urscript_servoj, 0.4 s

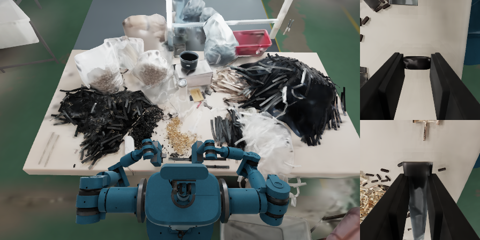R joints 142 -86 16 106 54 -92 0, 339 -68 55, 2 30 -95, -100 2 -1, 15. L joints -109 -90 155 -122 -24 117 11, 332 137 54, 1 -20 -98, -100 0 -1, 22. Camera -148 22 1396, 51 -1 -86, 1 -100 1
servoj([2.4729, -1.4963, 0.2819, 1.8421, 0.9344, -1.6086, 0.0086]) # right
rq_move(203) # right
servoj([-1.8946, -1.5749, 2.7058, -2.1323, -0.4120, 2.0387, 0.1989]) # left
rq_move(177) # left

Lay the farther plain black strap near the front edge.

servoj([2.4515, -1.5132, 0.2869, 1.8421, 0.9235, -1.6167, -0.0081]) # right
rq_move(226) # right
servoj([-1.8700, -1.6073, 2.6830, -2.1292, -0.3864, 2.0594, 0.2240]) # left
rq_move(201) # left
